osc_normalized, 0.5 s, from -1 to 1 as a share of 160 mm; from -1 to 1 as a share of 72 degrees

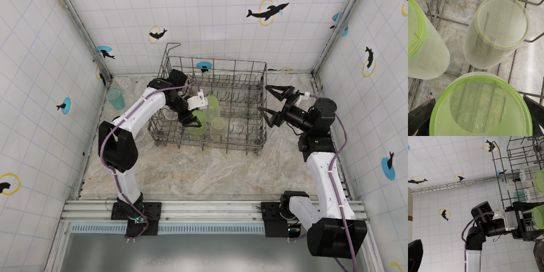R 300 -189 348, 66 75 -3, -14 8 -99, 95. L 345 51 170, 3 -55 -84, -99 -14 5, 71. Camera -177 -10 954, 49 4 -87, 1 -100 -4

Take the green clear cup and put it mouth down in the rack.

[0.000, 0.000, 0.000, 0.000, 0.000, 0.000, -1.00, -0.002, 0.003, -0.294, 0.002, 0.005, 0.000, 0.39]
